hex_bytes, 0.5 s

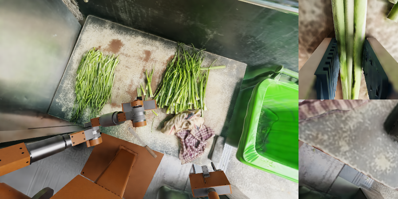R 280 798 -270, 13 94 30, 96 -20 20, 88. L -46 826 38, 0 100 -1, 99 0 11, 17. Camera 840, 0 99 10, 100 0 0

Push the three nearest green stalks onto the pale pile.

8008008008008008000008117EE73C809802800D7D
